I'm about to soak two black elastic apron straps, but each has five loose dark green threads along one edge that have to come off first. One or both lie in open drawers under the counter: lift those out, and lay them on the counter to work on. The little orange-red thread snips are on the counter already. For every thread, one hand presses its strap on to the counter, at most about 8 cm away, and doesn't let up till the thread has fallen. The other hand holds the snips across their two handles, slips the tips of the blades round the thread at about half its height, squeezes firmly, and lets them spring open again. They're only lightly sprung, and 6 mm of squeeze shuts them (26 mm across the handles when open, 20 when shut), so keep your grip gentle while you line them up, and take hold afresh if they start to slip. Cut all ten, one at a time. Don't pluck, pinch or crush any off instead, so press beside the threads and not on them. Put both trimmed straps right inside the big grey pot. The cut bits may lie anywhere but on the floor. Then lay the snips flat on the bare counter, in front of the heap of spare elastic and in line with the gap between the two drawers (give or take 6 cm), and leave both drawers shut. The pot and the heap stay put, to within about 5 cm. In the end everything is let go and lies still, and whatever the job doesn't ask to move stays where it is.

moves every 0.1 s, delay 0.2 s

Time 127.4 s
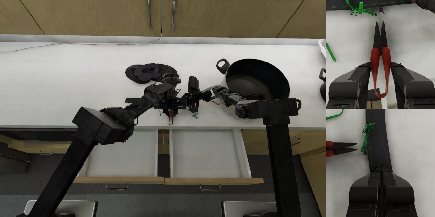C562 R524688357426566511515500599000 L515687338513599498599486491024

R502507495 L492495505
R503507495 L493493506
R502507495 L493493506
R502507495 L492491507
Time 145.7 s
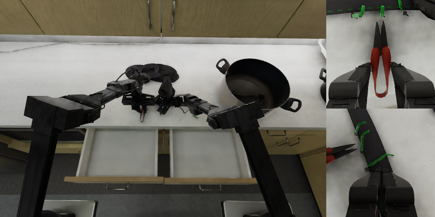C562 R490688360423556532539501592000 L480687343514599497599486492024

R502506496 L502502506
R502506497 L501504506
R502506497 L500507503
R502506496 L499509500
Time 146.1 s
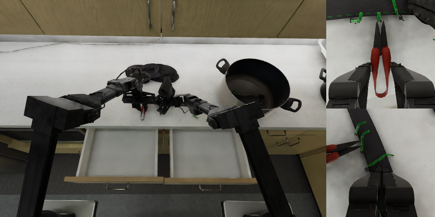C562 R490688360423556532539501592000 L481684345515599499599485491024

R502506496 L499511497
R502506497 L499511497
R502506497 L499511497
R502506496 L499511497
R502506496 L499508498
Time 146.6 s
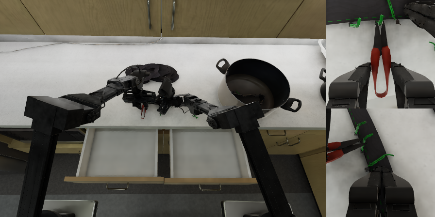C562 R490688360423556532539501592000 L481684346515599499599485491024

R502506497 L498505499
R502506497 L500503499
R502506496
R502506496
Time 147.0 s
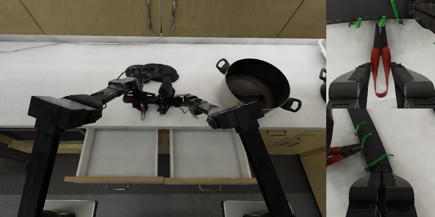C562 R490688360423556532539501592000 L481686345514599498599486491024

R502506497
R502506497
R502506496
R502506496
R502506497
R502506497
R502506496
R502506497
R502506497 L500500500500500501482
R502506497 L500499500500500501482
R502506496 L500499500500500500485
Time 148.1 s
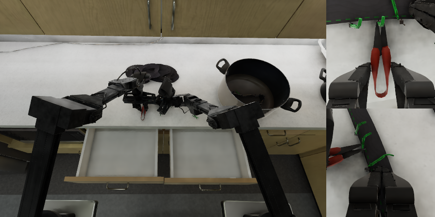C562 R490688360423556532539501592000 L481687345514599498599486492022

R502506496 L500500500500500500486
R502506497 L500500500500500500504
R502506497
R502506496 L500499500500500500491
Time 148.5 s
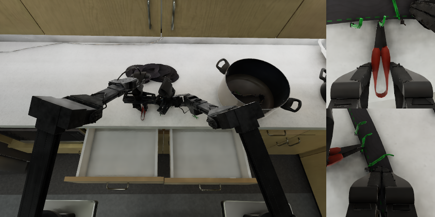C562 R490688360423556532539501592000 L481687345513599498599486492022

R502506496 L500500500500500500488
R502506497 L497500496500500500504
R502506497 L494499492500500499505
R502506496 L493498491
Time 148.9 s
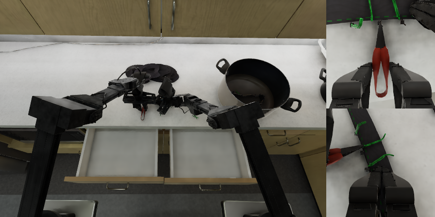C562 R490688360423556532539501592000 L481687345513599498599486492020

R502506497 L492493498
R502506497 L491490504
R502506497 L491490505
R502506497 L490490504
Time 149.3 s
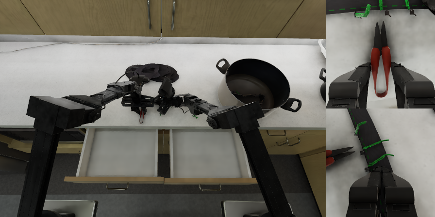C562 R490688360423556532539501592000 L478689342514599496599486492024

R502506497 L490489505
R502506496 L492490504
R502506497 L495490504
R502506497 L497490503
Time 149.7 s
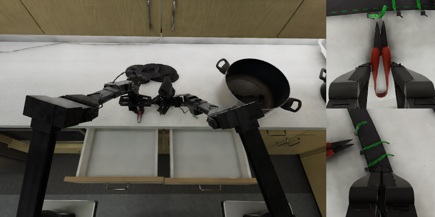C562 R490688360423556532539501592000 L475689343514599496599486492024

R502506497 L499490503
R502506496 L500490503
R502506497 L500490503
R502506497 L499492503
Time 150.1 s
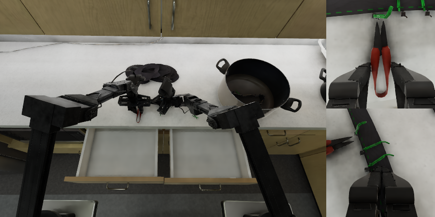C562 R490688360423556532539501592000 L475689343514599497599486492024

R502506497 L499496501
R502506497 L499498500
R502506497 L499499500
R502506497
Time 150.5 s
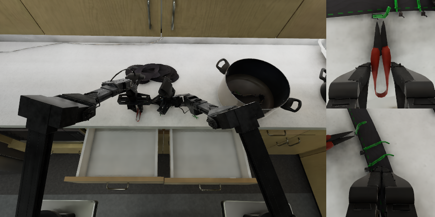C562 R490688360423556532539501592000 L475687344514599498599486492024

R502506497
R502506497
R502506497
R502506497 L499501503500500501500
R502506497 L498501505
R502506497 L499500507501500501500
R502506497 L500502507
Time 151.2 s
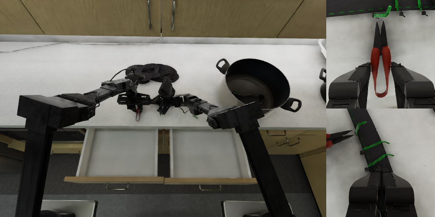C562 R490688360423556532539501592000 L474686344514599498599486491024

R502506497 L500504505
R502506497 L500504503
R502506497 L500506500
R502506497 L500507500
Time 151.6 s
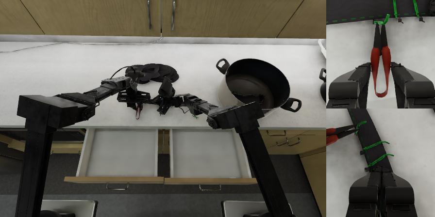C562 R490688360423556532539501592000 L475685346514599499599486491024

R502506497 L500507500
R502506497 L500507500
R502506497 L499507498
R502506497 L499506498
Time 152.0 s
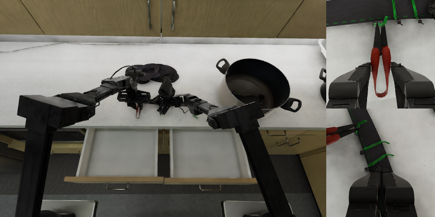C562 R490688360423556532539501592000 L475685346514599500599486491024

R502506497 L500503499
R502506497
R502506497
R502506497
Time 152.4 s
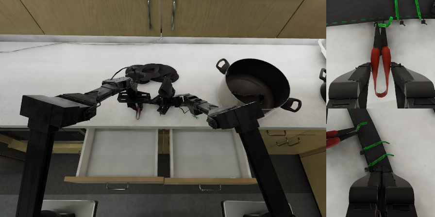C562 R490688360423556532539501592000 L474686346513599499599487491024

R502506497
R502506497 L500500499500500501482
R502506497 L500500499500500501482
R502506497 L501500500500501500485
R502506497 L501500500500501500485
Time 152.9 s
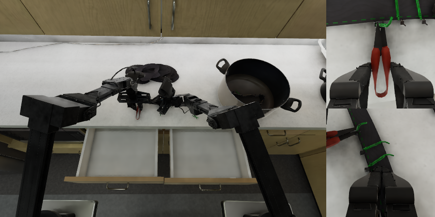C562 R490688360423556532539501592000 L474686346513599499599487492022

R502506497 L500500500500500500504
R502506497
R502506497 L501500500500500500490
R502506497 L501500500500500500488
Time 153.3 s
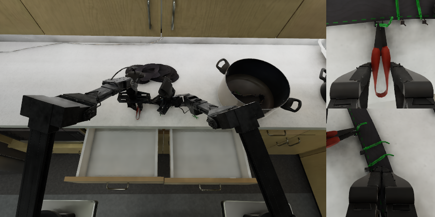C562 R490688360423556532539501592000 L474686346513599499599487492024

R502506497 L500500497500500500504
R502506497 L500500494499500499505
R502506497 L500500494
R502506497 L500499493
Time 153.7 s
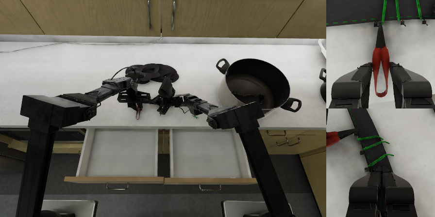C562 R490688360423556532539501592000 L474687346513599499599487492023

R502506497 L499497492
R502506497 L499497493
R502506497 L501493498
R502506497 L502490502
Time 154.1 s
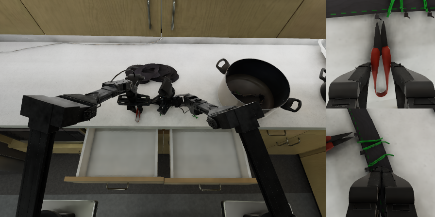C562 R490688360423556532539501592000 L474689343513599497599487492024

R502506497 L502490502
R502506497 L501490502
R502506497 L501490502
R502506497 L501492502
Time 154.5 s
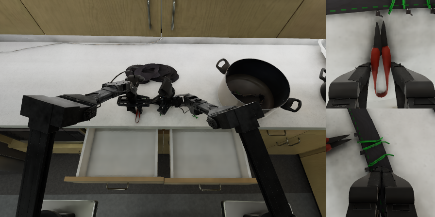C562 R490688360423556531539501592000 L474689342513599497599487492024

R502506497 L501495502
R502506497 L500498501
R502506497
R502506497
